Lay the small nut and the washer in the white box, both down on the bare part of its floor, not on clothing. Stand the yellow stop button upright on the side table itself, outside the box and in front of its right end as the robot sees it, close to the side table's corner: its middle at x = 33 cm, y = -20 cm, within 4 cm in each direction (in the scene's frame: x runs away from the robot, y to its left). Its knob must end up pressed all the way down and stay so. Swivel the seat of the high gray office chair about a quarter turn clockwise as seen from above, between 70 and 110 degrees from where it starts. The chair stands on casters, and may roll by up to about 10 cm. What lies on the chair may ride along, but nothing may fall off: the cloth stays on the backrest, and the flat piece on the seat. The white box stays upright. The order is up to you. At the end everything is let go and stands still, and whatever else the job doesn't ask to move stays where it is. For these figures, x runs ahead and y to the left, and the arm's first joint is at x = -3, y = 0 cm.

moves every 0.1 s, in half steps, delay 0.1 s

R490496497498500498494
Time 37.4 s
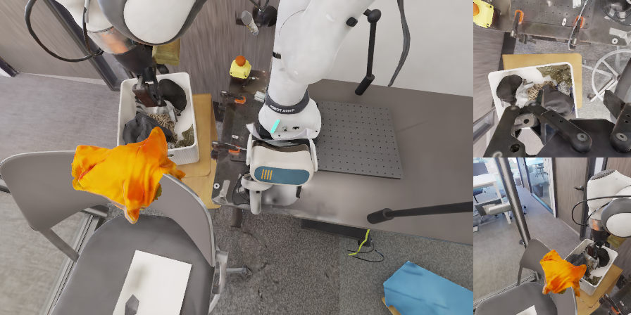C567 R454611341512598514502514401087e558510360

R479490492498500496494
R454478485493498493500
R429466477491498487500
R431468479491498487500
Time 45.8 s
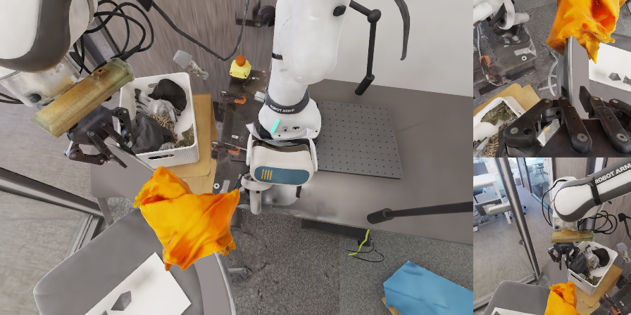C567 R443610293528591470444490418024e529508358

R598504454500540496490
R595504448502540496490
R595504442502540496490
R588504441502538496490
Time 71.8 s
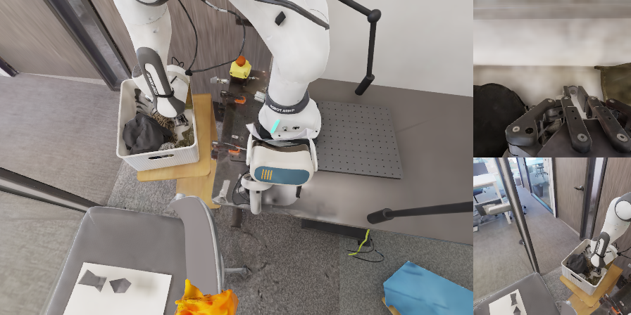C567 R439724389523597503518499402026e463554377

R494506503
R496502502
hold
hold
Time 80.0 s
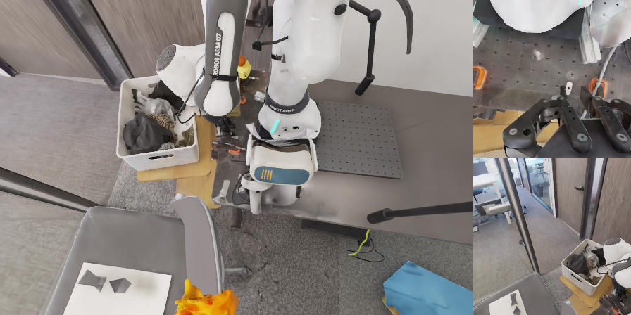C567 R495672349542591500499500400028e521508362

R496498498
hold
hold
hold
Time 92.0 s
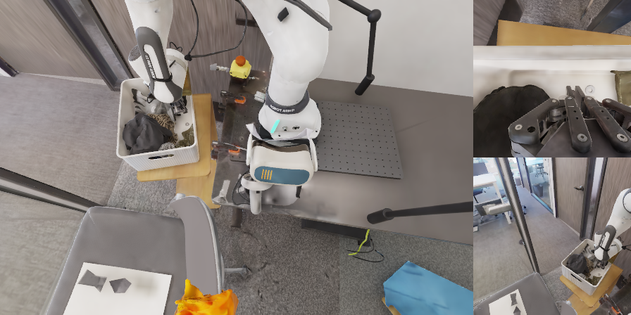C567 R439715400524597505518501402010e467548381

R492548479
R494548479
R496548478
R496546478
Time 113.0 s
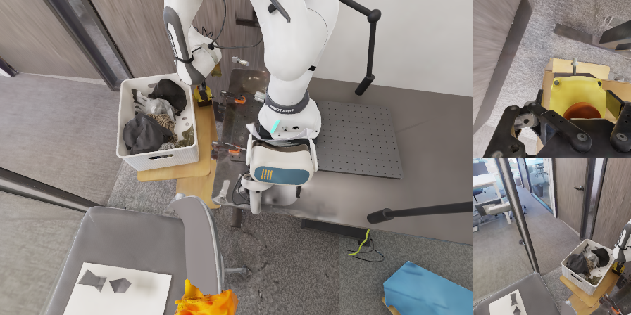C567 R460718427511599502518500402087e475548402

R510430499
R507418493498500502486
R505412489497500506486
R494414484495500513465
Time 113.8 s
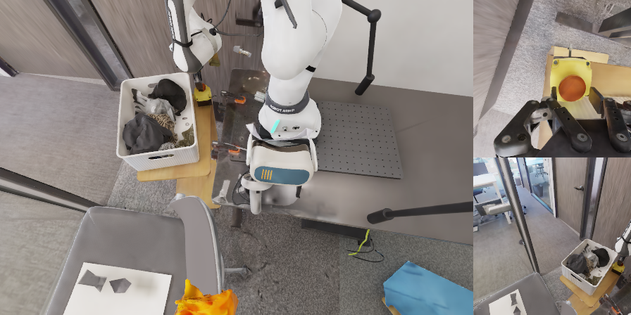C567 R455702426501600500518500402042e486536401

R503482490498500504460
R505490489498500502468
R507492489498500500478
R505492491500500500488
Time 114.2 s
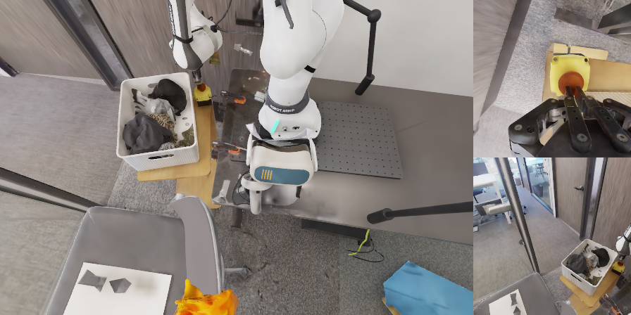C567 R455701426500600500517500401001e488534402

R505492493
R505492493
R504492496
R502494496
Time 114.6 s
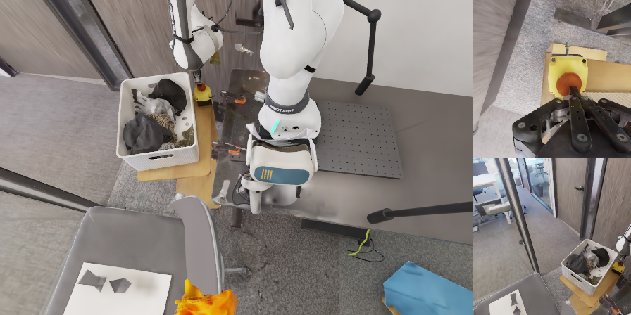C567 R456700425500600500517500402000e488533402

hold
hold
hold
hold
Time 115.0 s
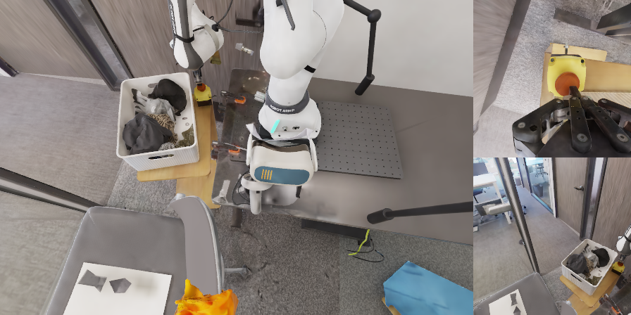C567 R456699425500600500518500402000e489533401

hold
hold
hold
hold
hold
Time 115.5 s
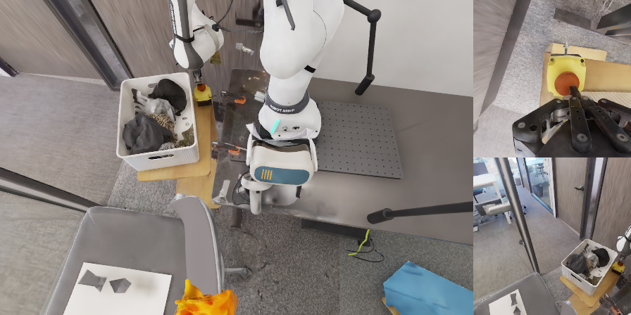C567 R455699425500600500518500402000e489533401

hold
hold
R500502504
R500502504
R500502504
R500502504
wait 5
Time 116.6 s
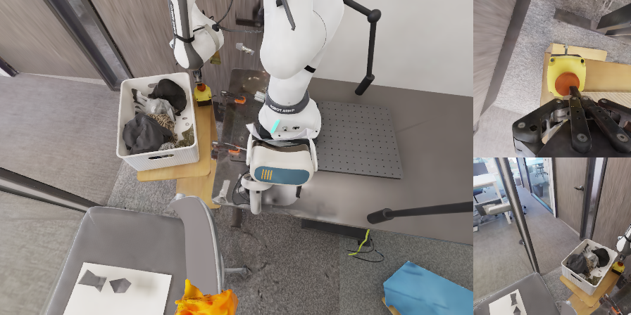C567 R456699425500600500517500401000e489533402

R500508502
R500512504
R503516508
R503520510
R501522508
R501522506
R498524504
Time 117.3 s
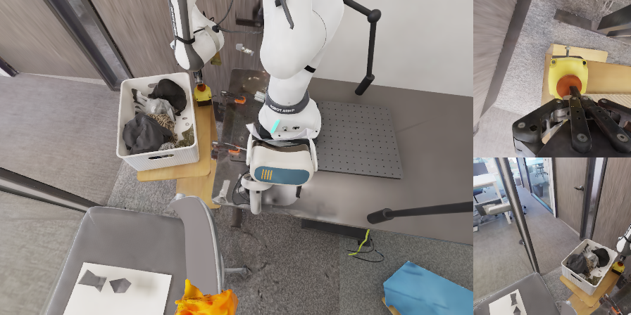C567 R456702426500600500517500401000e488535402

R498524504
R498520504
R498522504
R500526504
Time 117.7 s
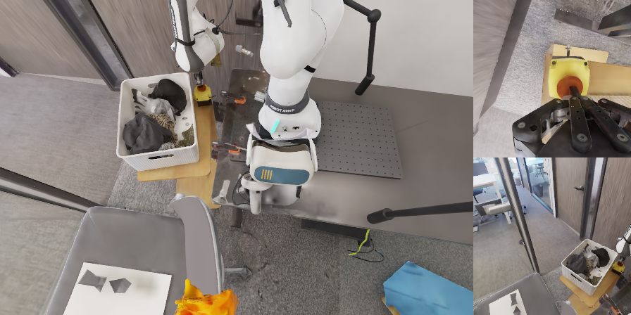C567 R456703426500600500517500401000e487536403

R500524504
R500528502
R500534502
R500534502
R500500500
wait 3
R500506500
R500510500
R500516500
R500520500
R500526500
R500530500
R500536500
R500540500
R500544500
R500550500
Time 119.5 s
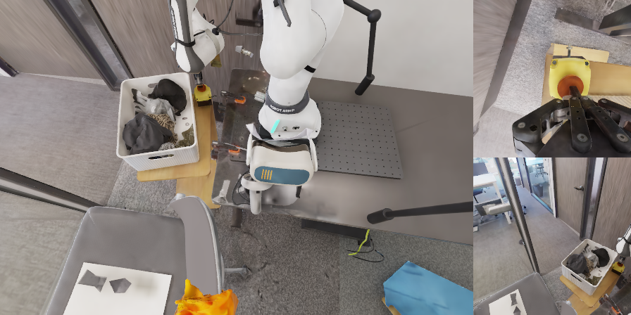C567 R456703426500600501517501402000e486536403

R500554500
R500500500
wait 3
R500492500500500500514
R500484500
R502458500
R502434498500500500490
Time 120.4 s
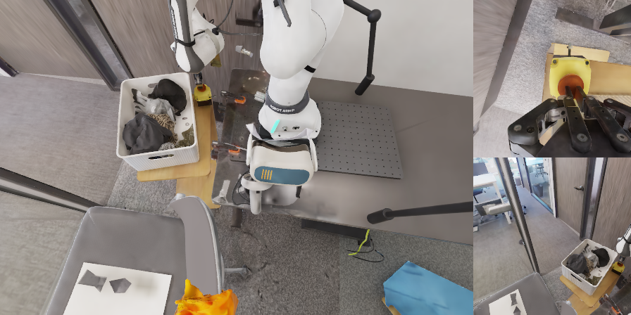C567 R455703426499600501517501402014e487535402

R501404494500500498505
R503380486500500496509
R493374467499500490536
R481376448500502484525
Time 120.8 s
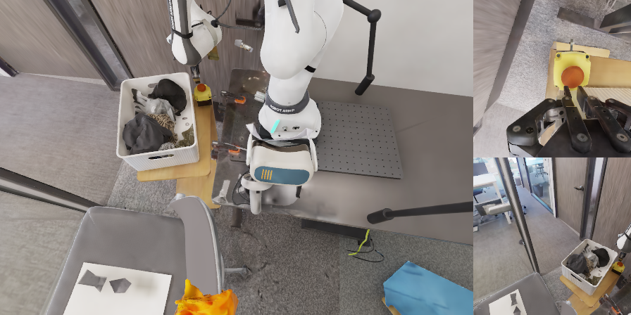C567 R453692427500600502518502402019e492528396

R467396429500502480540
R460418422502502478535
R460440428502502480525
R475462454500502484516
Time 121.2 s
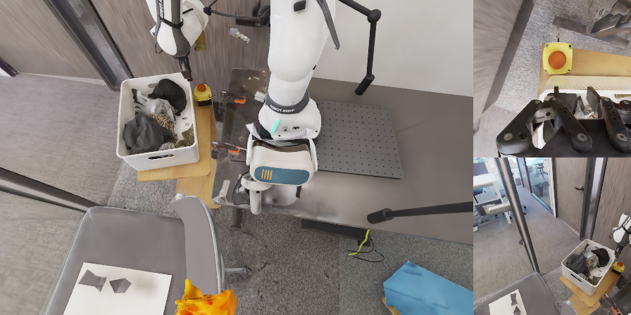C567 R446679417510600503518501402055e497520385

R481472470501502486525
R486478479501502486518
R486478479501502488515
R484478478501502488505
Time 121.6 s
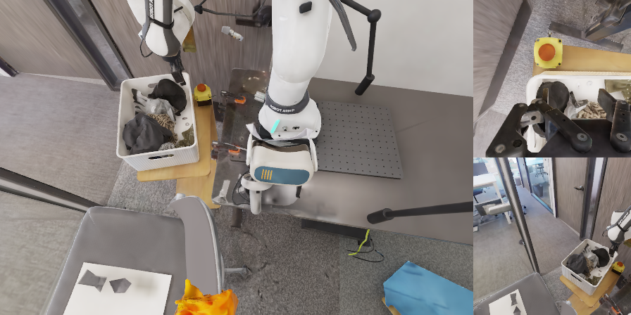C567 R443676413515599503518501402079e497519381

R486480477501500490500
R490482481501500492500
R492484483501500492500
R492486483499502492500
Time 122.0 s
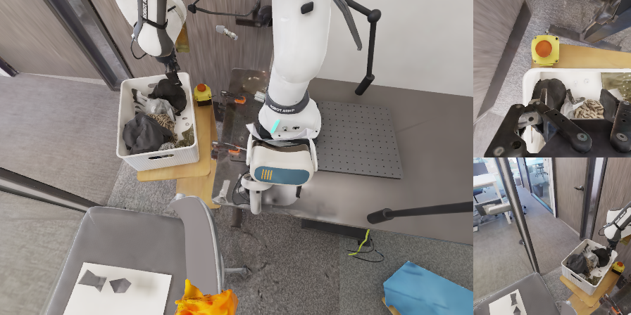C567 R440675410518598504518501402079e496519379

R492486483499502492500
R492486485499500492500
R495490486499500494500
R499492488
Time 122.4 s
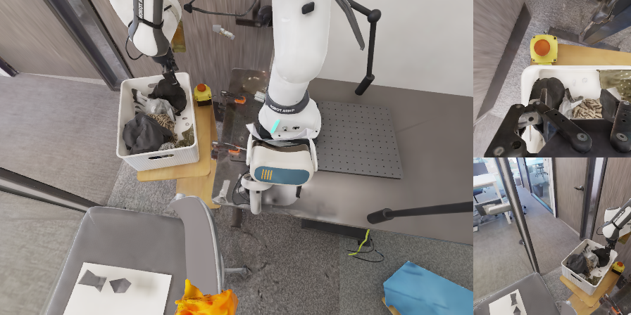C567 R439673409520598504518501402079e496519379

R501494490
R503496492
R503496492
R503496492
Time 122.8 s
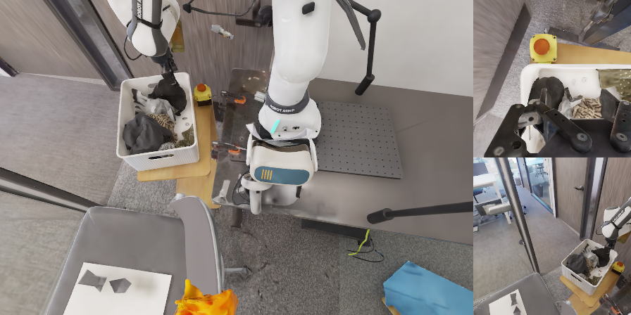C567 R439673409521598505518501402079e496519378

R501496494
R501496494
R500496496
hold
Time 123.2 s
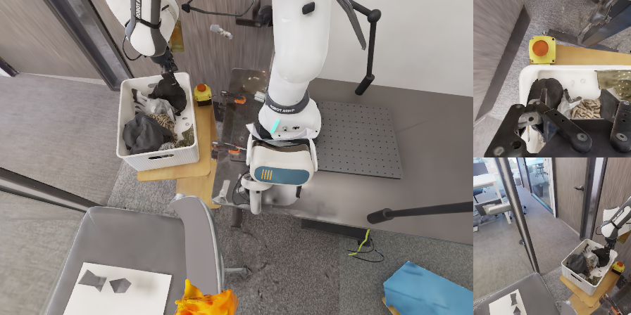C567 R439673408522597504518500402079e496519378

hold
hold
hold
hold
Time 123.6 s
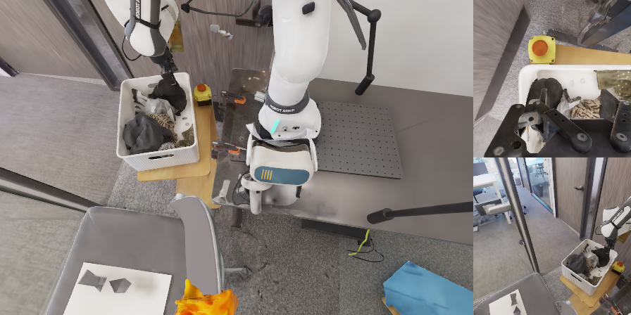C567 R439673408522597504518500402079e496519378

hold
hold
hold
hold
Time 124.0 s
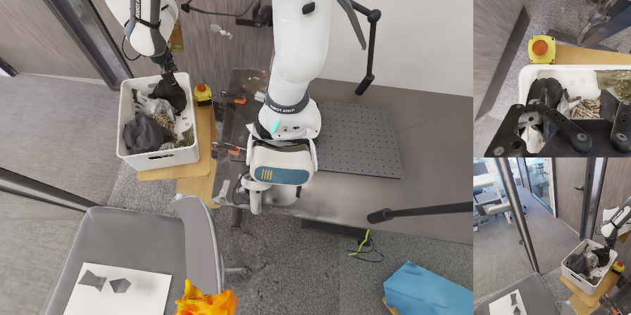C567 R438673408522597504518500402079e496519378

hold
hold
hold
hold
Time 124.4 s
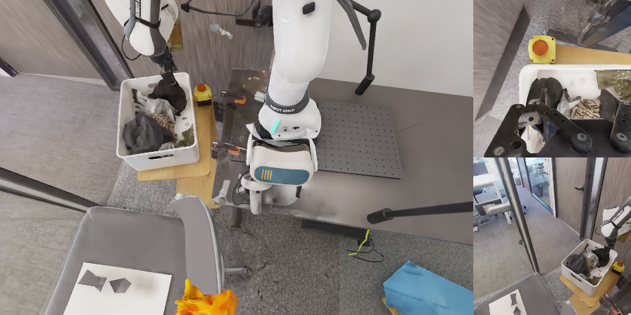C567 R438672408522597504518500402079e496519378

done
